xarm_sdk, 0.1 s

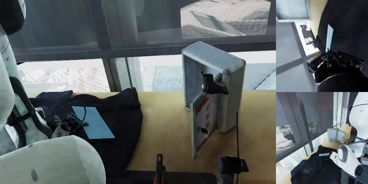R 535 202 72, 74 -46 -49, -33 38 -86, 2. Camera -120 -228 739, 77 23 -60, 18 -97 -14
arm.set_servo_cartesian([535.2, 201.8, 71.5, -119.4, 7.6, -126.1])
arm.set_gripper_position(23)

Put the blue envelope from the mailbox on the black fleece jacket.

arm.set_servo_cartesian([535.6, 200.8, 73.1, -119.3, 7.6, -126.1])
arm.set_gripper_position(2)
